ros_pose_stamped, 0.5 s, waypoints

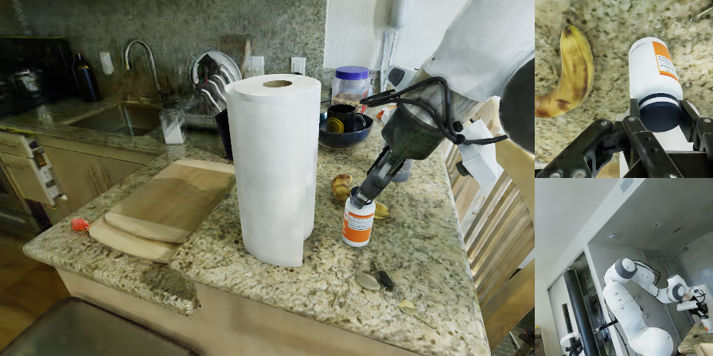R 481 193 100, 36 14 -92, -34 94 1, 40. Camera 238 571 395, 69 -50 -52, -60 -80 -3
pose: {position: {x: 0.4814, y: 0.1927, z: 0.0997}, orientation: {x: -0.170, y: 0.965, z: 0.040, w: 0.195}}
gripper: {position: 0.0396}

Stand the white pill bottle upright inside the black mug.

pose: {position: {x: 0.4804, y: 0.1924, z: 0.0970}, orientation: {x: -0.171, y: 0.963, z: 0.039, w: 0.204}}
gripper: {position: 0.0000}
